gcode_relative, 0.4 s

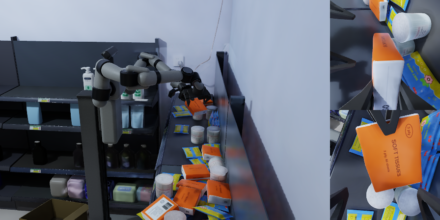R 486 -77 217, -8 47 -88, 95 31 8, 89. L 460 18 195, 49 -72 -49, -26 42 -87, 29. Camera 473 -1756 788, -9 94 -34, 100 9 0

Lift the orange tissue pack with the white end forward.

T1 G91 G1 X-4.2 Y-53.3 Z-10.7 A-0.4 B0.8 C-9.5 S90.0
T2 G91 G1 X14.0 Y51.1 Z1.6 A0.1 B3.7 C12.4 S0.0
